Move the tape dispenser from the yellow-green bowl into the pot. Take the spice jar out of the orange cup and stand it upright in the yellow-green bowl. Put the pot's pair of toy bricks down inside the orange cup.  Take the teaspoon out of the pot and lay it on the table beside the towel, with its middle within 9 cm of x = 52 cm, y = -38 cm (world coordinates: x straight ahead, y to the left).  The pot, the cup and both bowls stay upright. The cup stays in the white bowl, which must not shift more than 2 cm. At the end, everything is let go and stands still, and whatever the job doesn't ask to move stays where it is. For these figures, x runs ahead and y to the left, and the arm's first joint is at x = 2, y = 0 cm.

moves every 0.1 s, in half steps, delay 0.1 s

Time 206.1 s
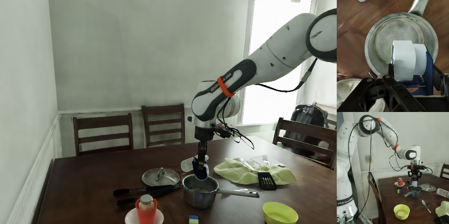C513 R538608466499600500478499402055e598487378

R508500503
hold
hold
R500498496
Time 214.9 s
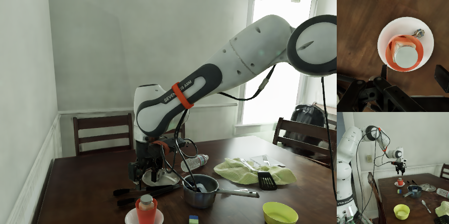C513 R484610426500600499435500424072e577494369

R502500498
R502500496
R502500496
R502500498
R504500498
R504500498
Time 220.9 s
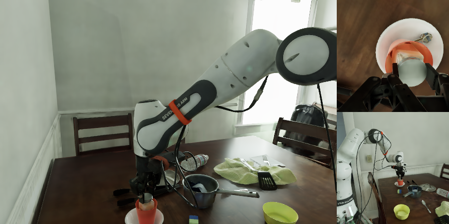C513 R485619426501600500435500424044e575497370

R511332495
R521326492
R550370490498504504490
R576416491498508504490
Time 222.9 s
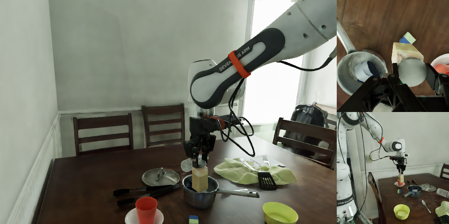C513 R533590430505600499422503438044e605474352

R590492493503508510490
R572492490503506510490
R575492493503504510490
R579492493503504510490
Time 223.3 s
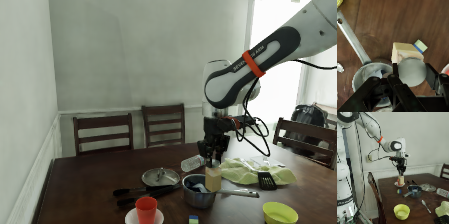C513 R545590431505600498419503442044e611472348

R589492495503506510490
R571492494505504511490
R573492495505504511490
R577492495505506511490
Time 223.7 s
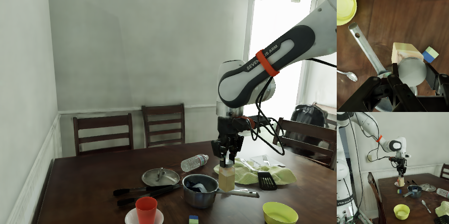C513 R557589431504600498416502445044e616470345

R589494497505506511490
R571494498505504509490
R575494499507504509490
R579494499507504509490
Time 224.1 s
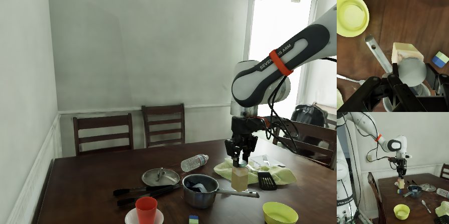C513 R569589432503600497414501450044e620470341

R589494501507506507490
R574494501507502507490
R577492499509502507490
R581492500509504507490
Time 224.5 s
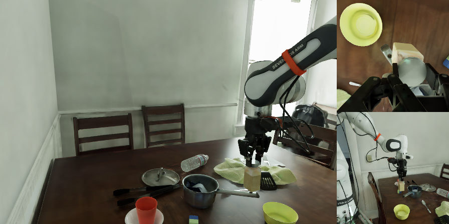C513 R580589432502600496411500454044e624469338

R591494501509504505490
R572494501507502505490
R574498501507504505490
R576502501507504505490
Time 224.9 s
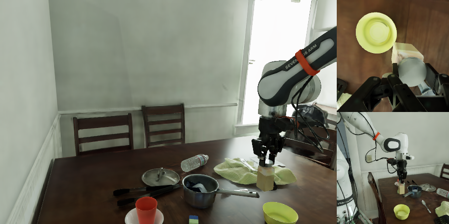C513 R592589433502600496409500458044e627469334

R589506501507506505490
R570506500507504505490
R556528501509502505490
R540546501509498505490
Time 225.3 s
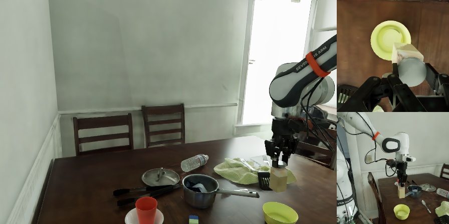C513 R604590433502600496407500462044e629469333

R532560500509498505490
R530562502508498503490
R524556505506496503490
R515548508506496503490
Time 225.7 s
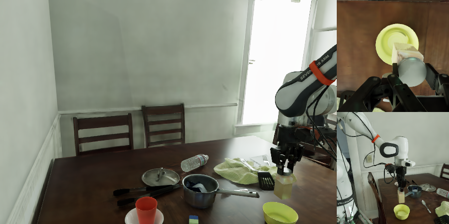C513 R608599432501600497407500463044e628469336

R507540509508496503490
R503534508508496503490
R501528506507496505490
R501526506505496505490
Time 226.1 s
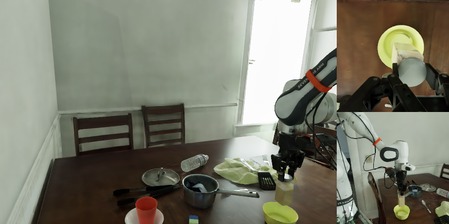C513 R609604433502600497407501463044e626470340

R501524506505496505490
R499524506505496505490
R497520506505498505490
R498514504507498507490
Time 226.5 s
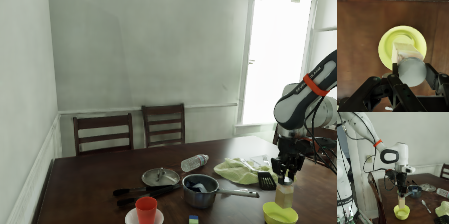C513 R609606433503600497407502463044e626470341

R496510503507498507490
R496506503507498507490
R496504503505498507490
R496502503505498507490
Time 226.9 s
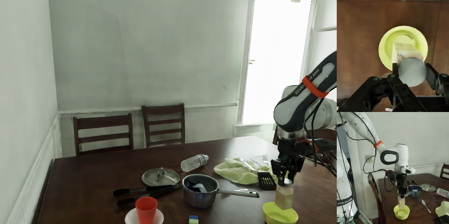C513 R609607433502600498407501462044e625470342

R498502502505498507490
hold
hold
hold
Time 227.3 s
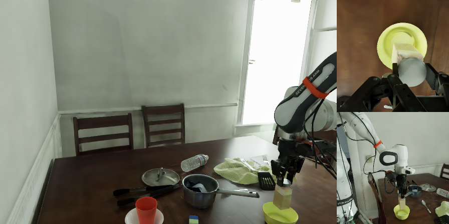C513 R609608434500600500408500462044e625470342

R500496500
R500496500
R500496500
R498496498
R498496498
hold
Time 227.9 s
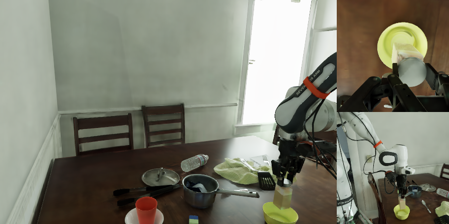C513 R609608434500600500408500462044e625470342

hold
hold
hold
hold
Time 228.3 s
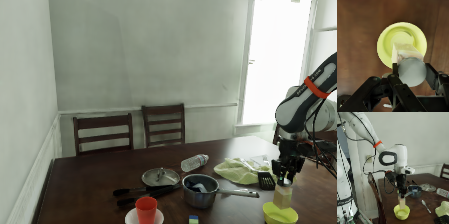C513 R609608433499600500408499462044e625470342

hold
R500520502
R500538502498500498490
R500556504
R499566506
R499568508
R499562510
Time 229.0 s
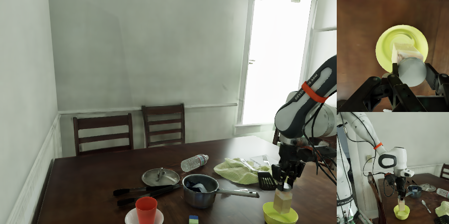C513 R609615432499600500407499462044e623470346

R497544512
R497536512
R495532511
R495530511
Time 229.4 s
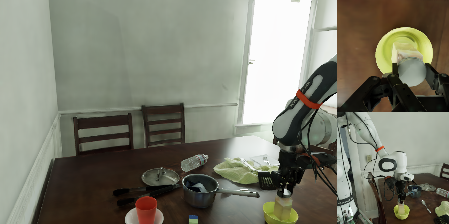C513 R610618432500600499407499462044e621471351

R495532509
R495534507
R493534507
R493528507
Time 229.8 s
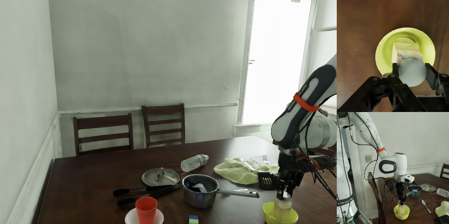C513 R610621432500600499407499462044e620472353

R493522507
R495518507
R495514509
R495512507
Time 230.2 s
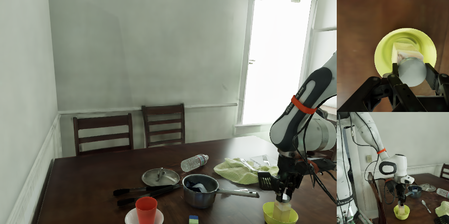C513 R609623432500600500408500462044e619472355

R499508508
R501504508
R503500508
R503498506
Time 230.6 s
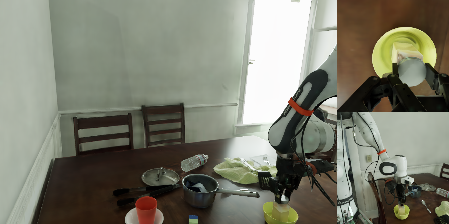C513 R609624433500600500408500461044e618473356

R502498502
hold
hold
hold
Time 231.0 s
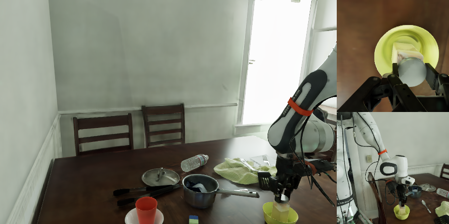C513 R609624433500600500408500462044e618473357

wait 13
R500498498500500500524
R500498498500500500524
R500498498500500500524
R500498498500500500518
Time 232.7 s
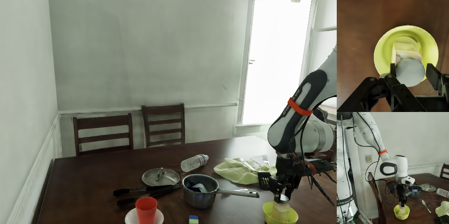C513 R609624433500600500408500462058e618473356

R500464498500500500509
R500432498
R472406499500504500500
R444392497502512500500
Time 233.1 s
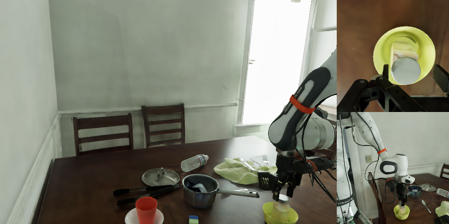C513 R608619433500600498408499461068e620472352

R420420494504516498500
R406454491502518498500
R402486490500518496500
R428504493501514494500
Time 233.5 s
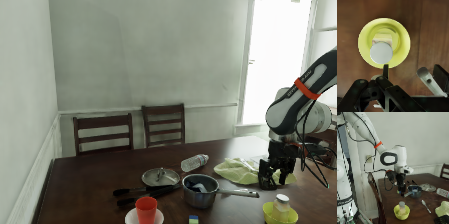C513 R595608431498600500405498467068e623470343

R428512497500516496500
R425514503500518496500
R413516506500520496500
R424516509498516496500
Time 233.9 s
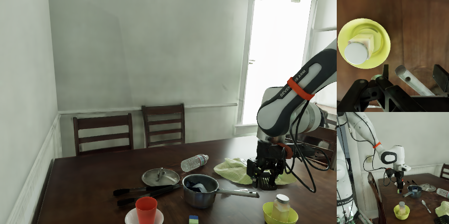C513 R585608429499600500404499474068e621470343

R416520508498518498500
R412520508498518498500
R403522506498520498500
R419520506500518498500
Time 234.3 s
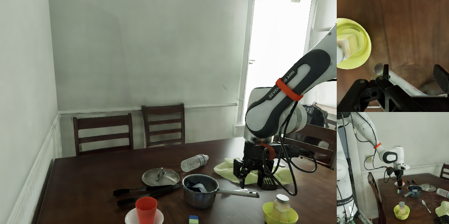C513 R573609428499600500402499480068e617471346

R415522506498518498500
R413522506498518498500
R401522506500520498500
R417522506498518498500
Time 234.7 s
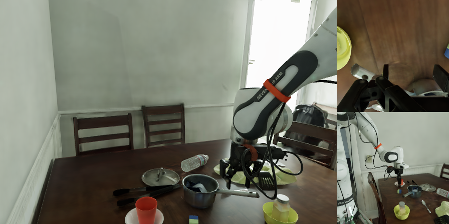C513 R561610427500600500401500487068e612472349

R413522504498518500500
R409524503498518500500
R401524502498520498500
R415524502498516498500
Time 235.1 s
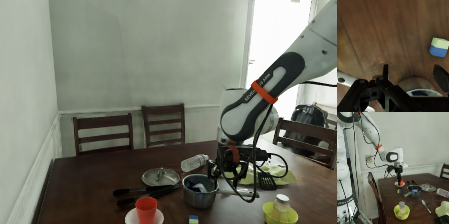C513 R550610426499600501400499494068e608473352

R413530500498518498500
R415534500496520498500
R417536502496520498500
R421536501496518498500
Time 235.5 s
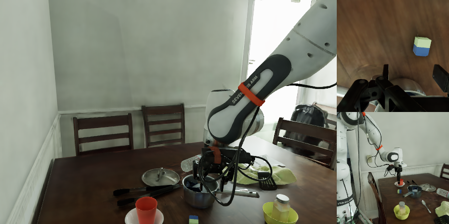C513 R537612425499600501400499502068e602475355

R441532503498514498500
R457538503498512498500
R469542504498508498500
R475544505498506498500
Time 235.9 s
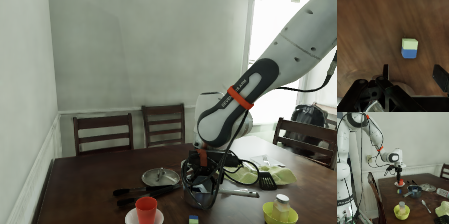C513 R532615425499600500400499506068e598477358

R475544507
R473542507
R473540507
R471540507
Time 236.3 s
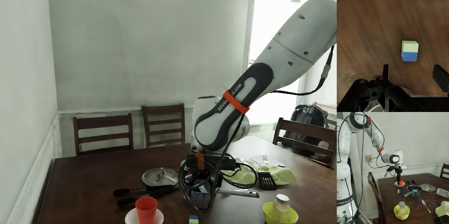C513 R531618424500600499400500506068e596479360

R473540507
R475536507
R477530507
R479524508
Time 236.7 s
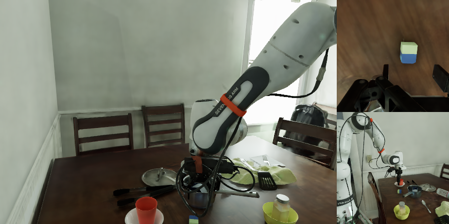C513 R530621424501600499400501506068e594480361

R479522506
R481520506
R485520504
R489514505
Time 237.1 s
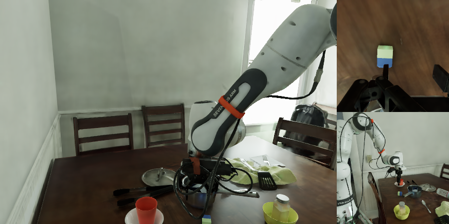C513 R528622425500600499400500508068e593481362

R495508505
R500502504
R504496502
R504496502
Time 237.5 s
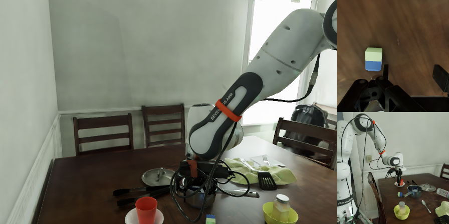C513 R527624425500600499400500508068e592482363

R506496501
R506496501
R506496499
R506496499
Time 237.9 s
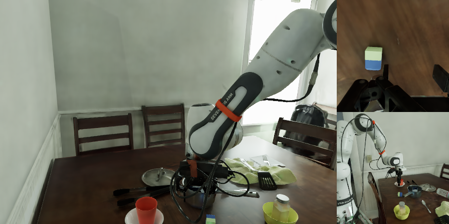C513 R527624426500600500400500508068e592482363

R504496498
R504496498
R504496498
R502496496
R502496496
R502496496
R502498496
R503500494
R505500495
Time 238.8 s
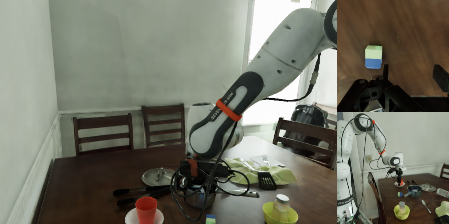C513 R527623426500600500400500508068e592482363

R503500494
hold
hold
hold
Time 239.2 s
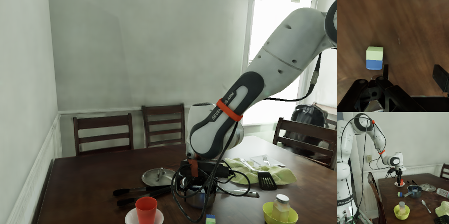C513 R528623425500600500400500508068e592481363

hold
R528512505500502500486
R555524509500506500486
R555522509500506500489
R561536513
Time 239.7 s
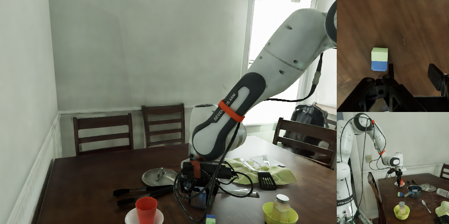C513 R533625425501600499401501511054e593481364

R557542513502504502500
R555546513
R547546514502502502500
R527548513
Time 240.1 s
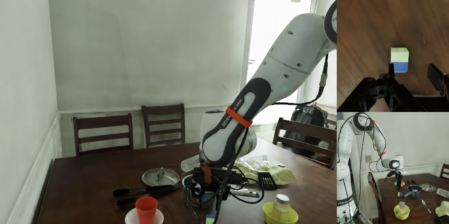C513 R543631426501600499401501514054e594482365

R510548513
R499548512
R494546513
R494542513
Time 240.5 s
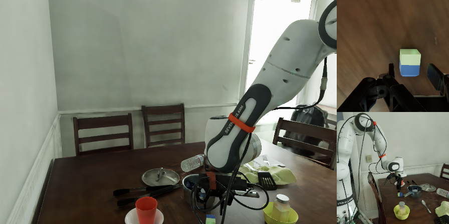C513 R544635426501600499401502514054e593483367

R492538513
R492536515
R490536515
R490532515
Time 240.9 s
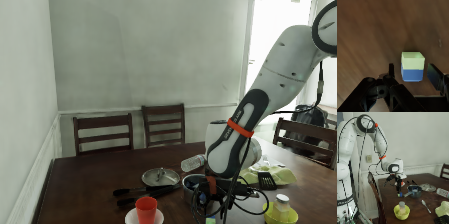C513 R545638425501600499401502514054e592484369

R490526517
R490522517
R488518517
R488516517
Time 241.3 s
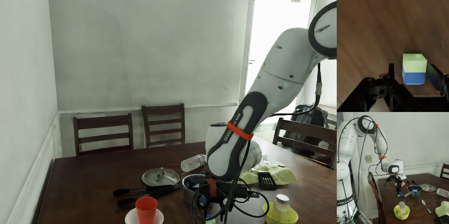C513 R545639425502600499401502514054e591485370

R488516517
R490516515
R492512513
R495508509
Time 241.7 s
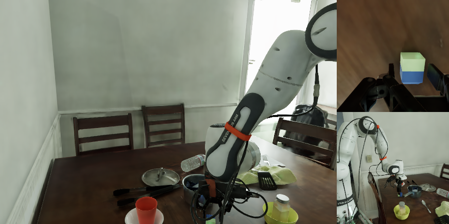C513 R544641427500600499401500513054e590486371

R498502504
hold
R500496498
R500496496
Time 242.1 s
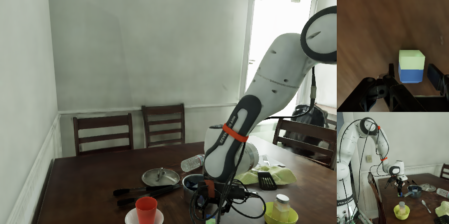C513 R543642428500600499401500513054e589487372

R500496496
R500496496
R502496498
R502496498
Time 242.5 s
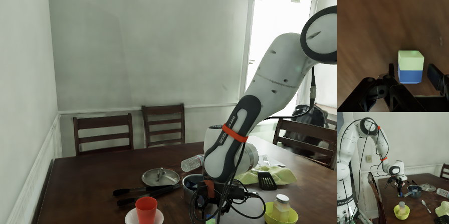C513 R543642428500600500401500513054e589487372

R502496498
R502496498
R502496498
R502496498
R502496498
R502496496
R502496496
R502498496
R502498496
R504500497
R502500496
